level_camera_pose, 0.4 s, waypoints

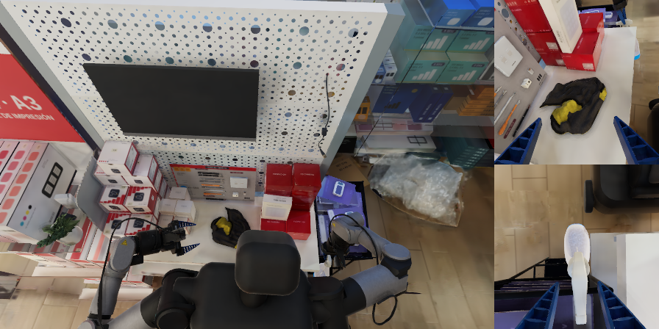R 401 1326 309, -3 96 -29, -100 -1 6, 42. L -215 1088 344, 81 49 33, 25 22 -94, 76. Camera 1336, 0 85 53, 100 0 0
R600832327497596471400499506042 L446772336581549533525522406076

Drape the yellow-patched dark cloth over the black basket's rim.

R598816332497596473400499506050 L446772336581549533525522406077
